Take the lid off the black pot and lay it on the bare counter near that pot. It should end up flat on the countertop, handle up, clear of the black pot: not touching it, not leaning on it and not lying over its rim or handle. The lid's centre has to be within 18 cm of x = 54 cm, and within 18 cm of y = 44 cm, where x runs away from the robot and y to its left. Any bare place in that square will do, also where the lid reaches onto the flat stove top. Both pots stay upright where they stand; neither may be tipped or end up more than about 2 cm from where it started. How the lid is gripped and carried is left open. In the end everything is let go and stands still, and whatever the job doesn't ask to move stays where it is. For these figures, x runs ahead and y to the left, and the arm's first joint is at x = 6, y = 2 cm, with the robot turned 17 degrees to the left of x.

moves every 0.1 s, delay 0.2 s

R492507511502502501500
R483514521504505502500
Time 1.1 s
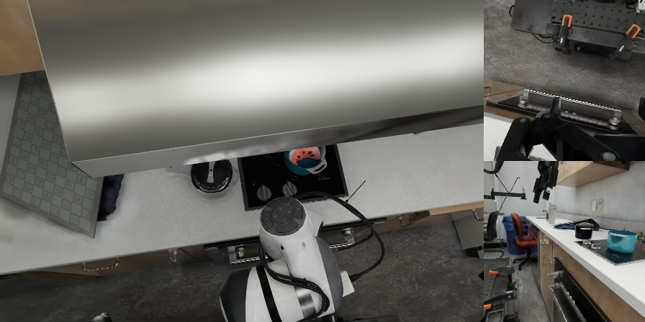C571 R537725256519595476407509465088e552630160

R481515522503506502500
R475517526503507502500
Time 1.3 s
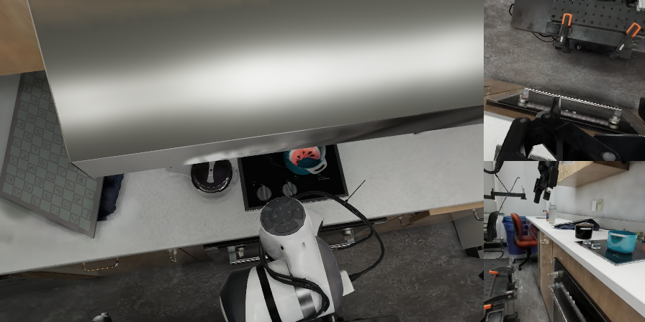C571 R536725258518596478406510466088e551630161

R470517531503507502500
R466515537503508503500
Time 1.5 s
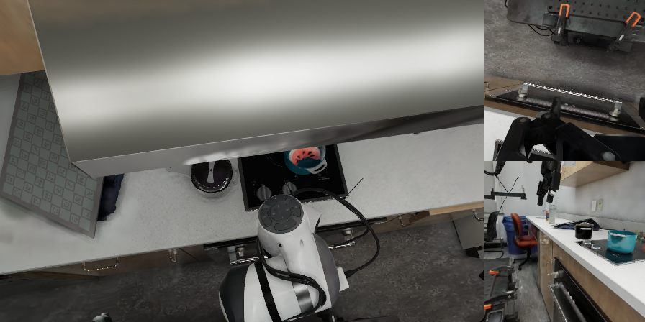C571 R534728261517596479406509468088e551629164

R464514540503508503500
R463513542503509503500
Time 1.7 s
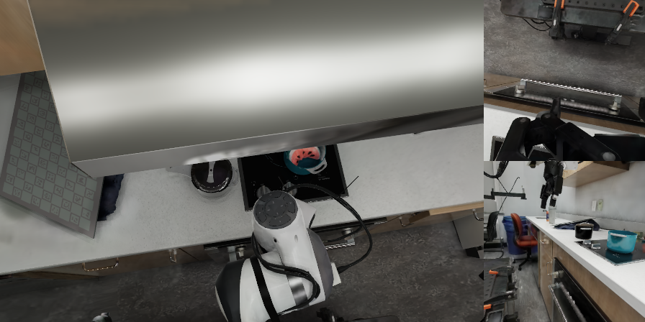C571 R531730264516597481405509470088e550629167

R463512543503509503500
R462510543503509503500
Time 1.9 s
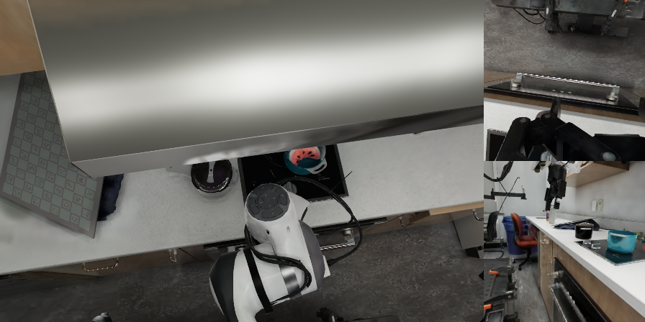C571 R527733270514598483404509474088e549629172

R462509543503508503500
R461508543503508503500
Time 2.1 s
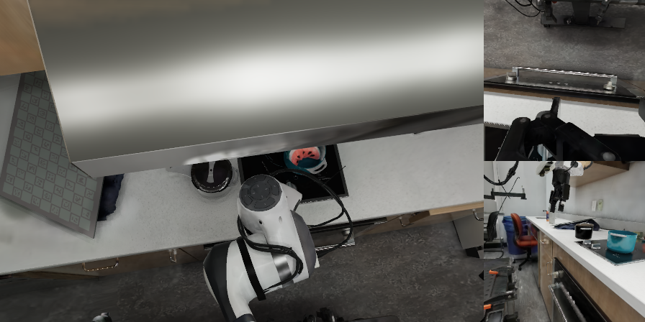C571 R522735277512598485403508478088e547629179

R461507544503508503500
R461506544503509503500
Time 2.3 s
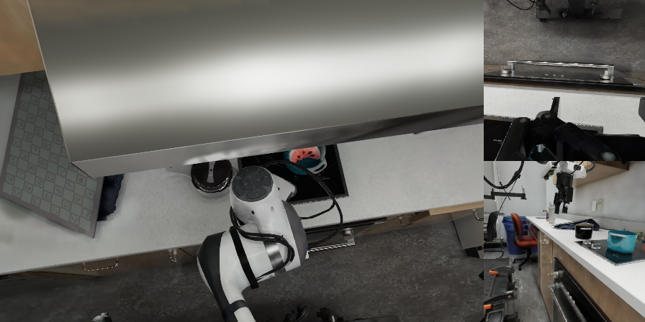C571 R518736281511599487402508480088e546629183

R461506544503509503500
R462505544503509504500
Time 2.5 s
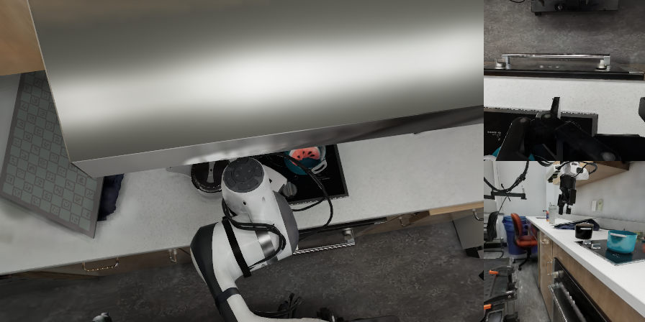C571 R513737287509599489402507483088e545630188

R462504545503508504500
R462504545503508503500
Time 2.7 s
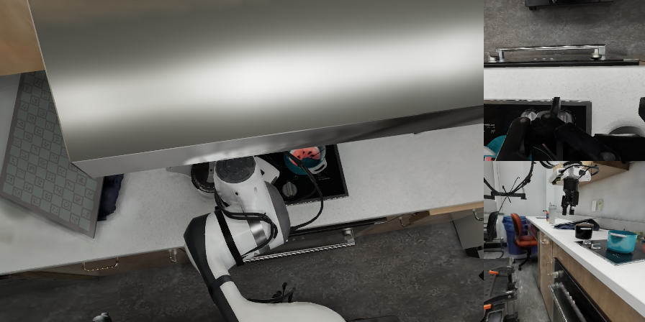C571 R507738294507599491401506488088e543631195

R462503545503508503500
R462503545503508503500
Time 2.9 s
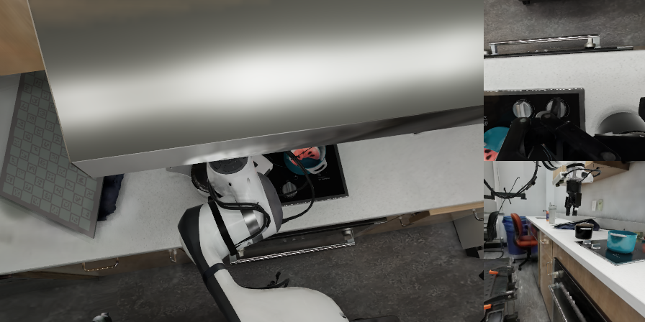C571 R503739300505600493400504491088e542633200

R464502543503508503500
R472501535502506502500
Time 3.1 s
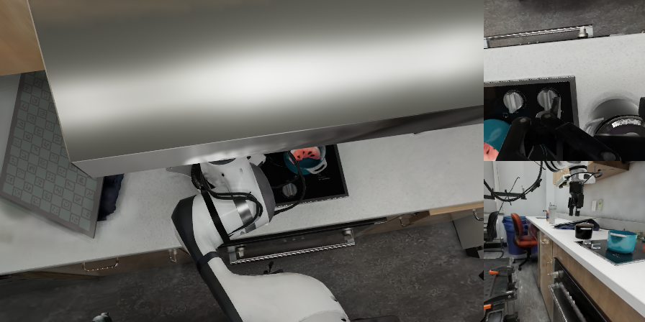C571 R498740305503600495400503495088e540635205

R476501531502506501500
R480500527502505501500
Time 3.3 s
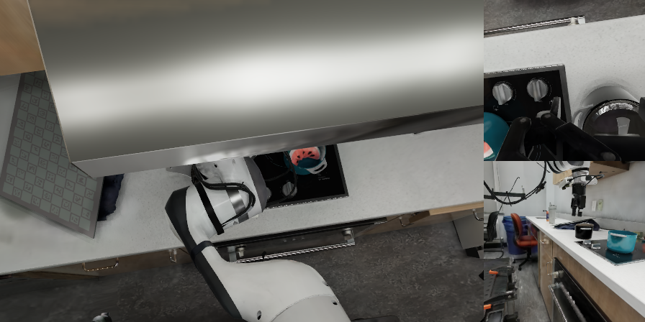C571 R494740309502600496400502497088e539636208

R482499525502505500500
R484499522502504500500
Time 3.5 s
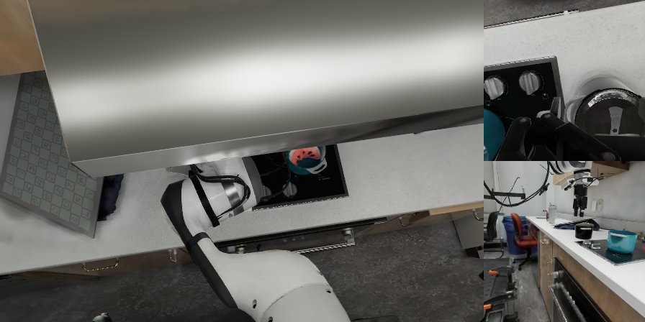C571 R491740314500600497400500500088e538639212

R486499520502504500500
R489499517502503499500
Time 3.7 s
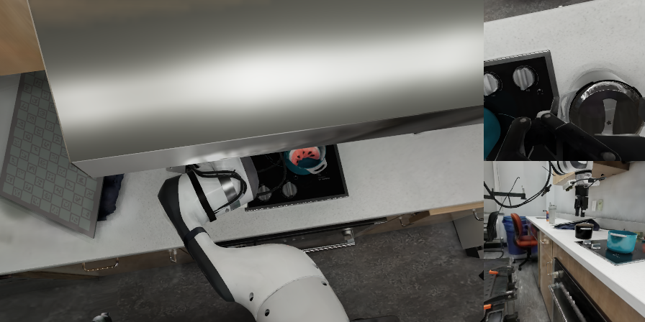C571 R489740316500600497400500501088e537639213

R490499516501503499500
R491498515501503499500
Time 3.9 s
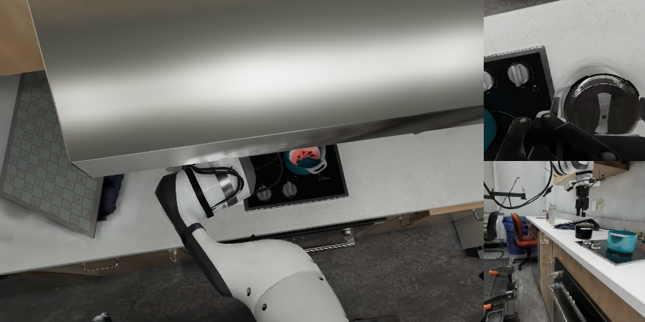C571 R487741318499600498400499502088e537641215

R491498514501502499500
R492499513501502499500
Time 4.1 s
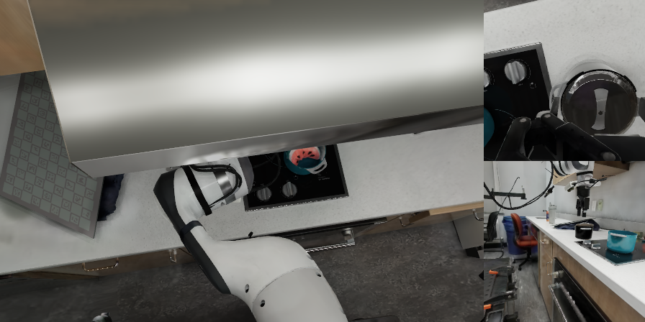C571 R486741320499600499400499503088e536641216

R494499510
R496499508
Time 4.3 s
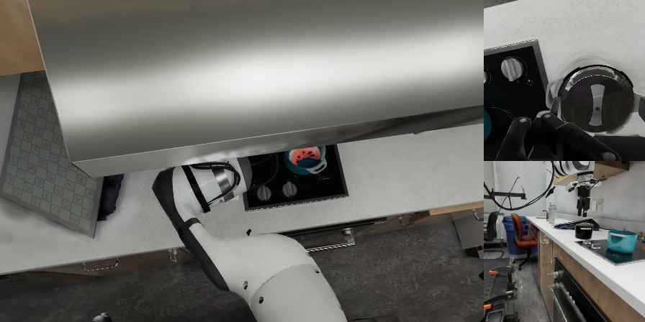C571 R485740321498600499400498504088e536642217

R498498506
R499498505
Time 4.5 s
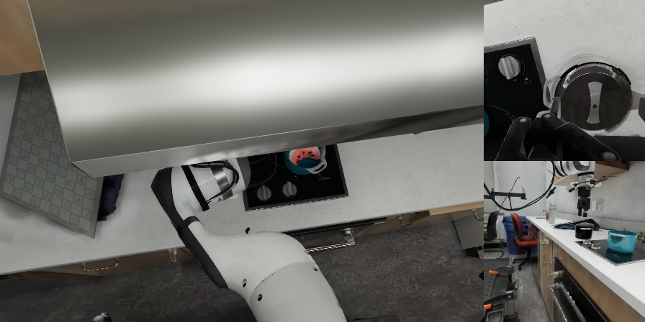C571 R484741321498600499400498504088e536643218

R499498504
R499498504
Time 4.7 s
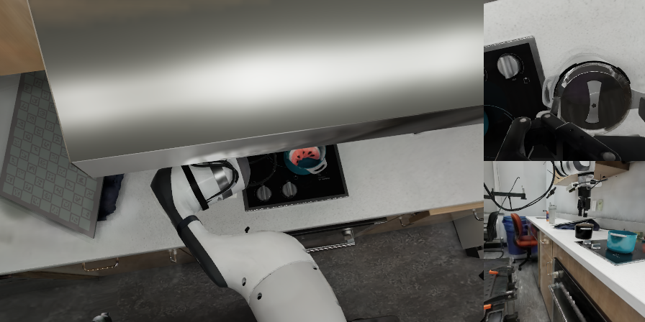C571 R484741322498600499400498504088e535643218

R499498503
hold
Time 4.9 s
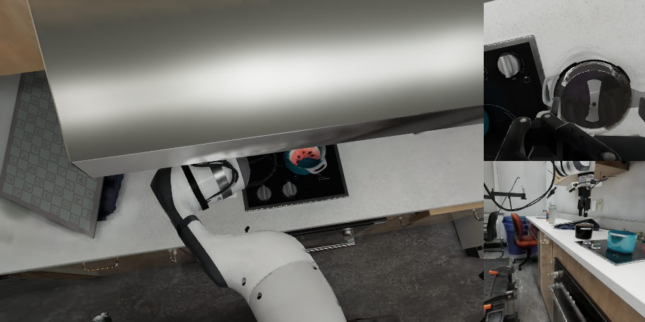C571 R484740323498600500400498504088e535643218

hold
hold
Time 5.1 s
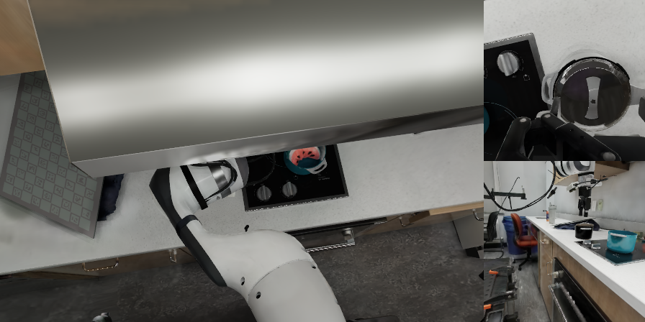C571 R484740323499600500400499505088e535643219

hold
hold
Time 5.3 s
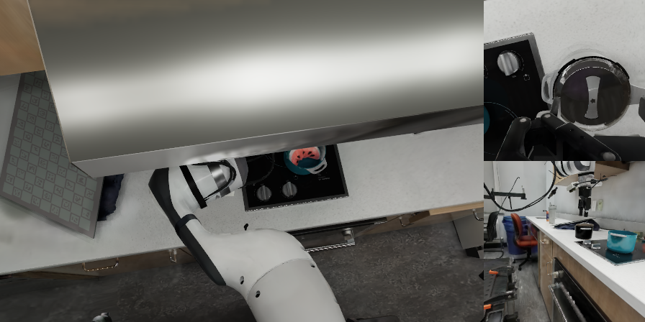C571 R484740323499600500400499505088e535643219

hold
hold
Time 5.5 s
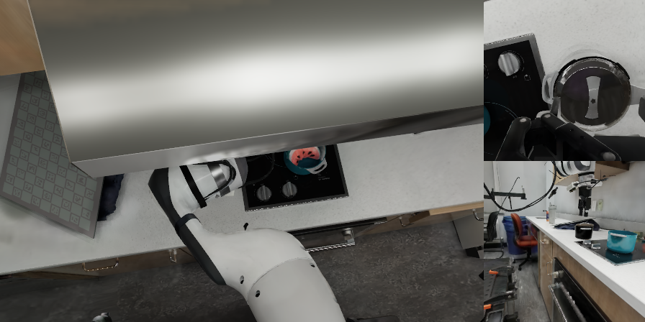C571 R484740323499600500400499505088e535644219

R501508506
R501515512500501500500
R501520512
R501523512
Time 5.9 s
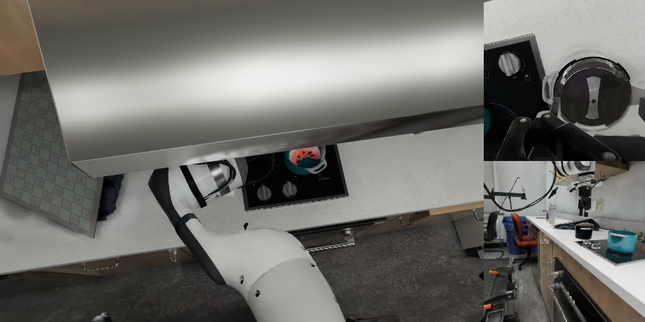C571 R484741323500600499400500505088e535644220

R501519510
R501514510
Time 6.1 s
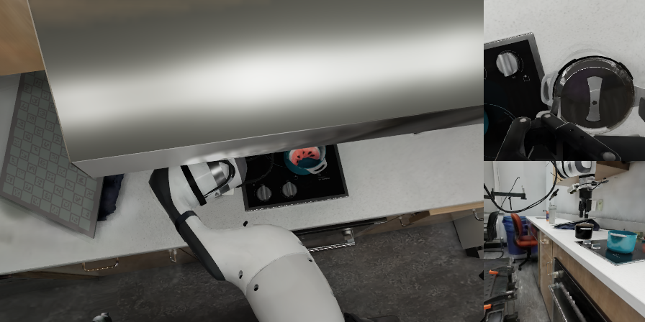C571 R484744324500600498400500505088e534646222

R501507509503501501460
R502503508503501501460
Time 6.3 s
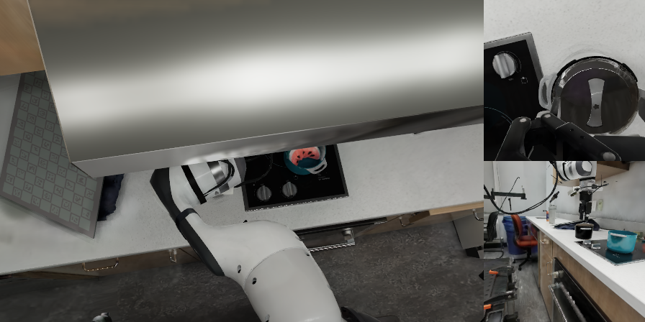C571 R484747324501600497400501505088e534647223

R502500507503501501460
R502500506503501501460
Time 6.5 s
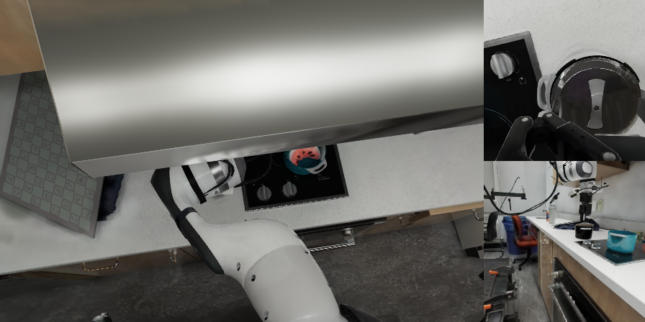C571 R483748325501600498400501506076e534647224

R502500506503501501460
R502500506502501501460
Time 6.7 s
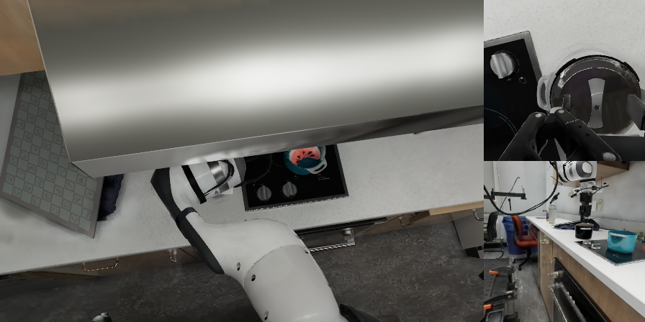C571 R483748325501600498400501506057e534647224

R502501504502500501460
R502501502501500501461
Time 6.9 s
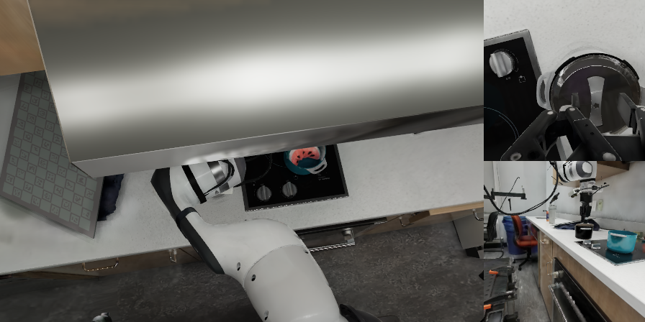C571 R483748326500600499400500507039e534647224

R501502500501500500470
R500502498500500500479
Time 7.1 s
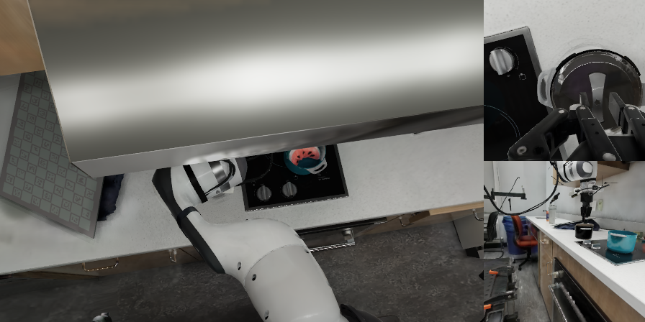C571 R484747327500600500400500507021e534647224

R500502498500500500488
R500502497500500500488
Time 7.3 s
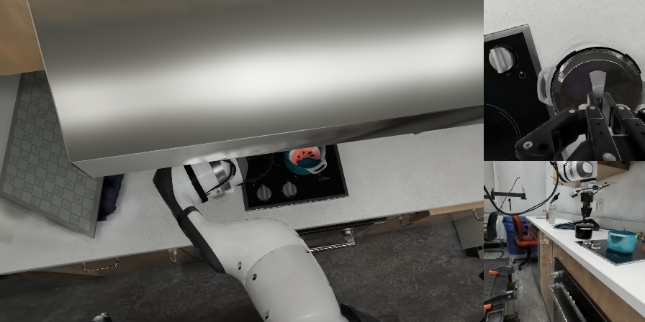C571 R484748327500600500400500507012e534647224

R500502497500500500488
R500501497
R500501497
R500501497
R500501497
